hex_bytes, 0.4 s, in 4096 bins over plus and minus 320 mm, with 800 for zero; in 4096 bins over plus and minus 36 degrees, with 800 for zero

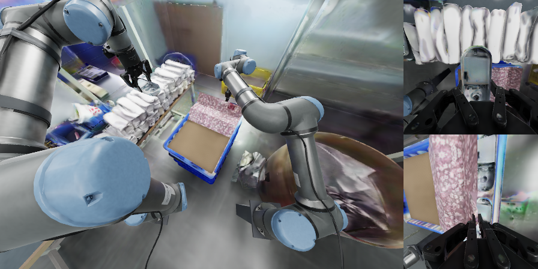R 160 658 685, -17 94 -28, 47 33 82, 9. L -306 353 488, 0 100 0, 50 0 86, 67. Camera 761, -6 87 49, 100 7 0

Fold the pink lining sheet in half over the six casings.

7FF85883780C7FC800FFC800800800800800800635
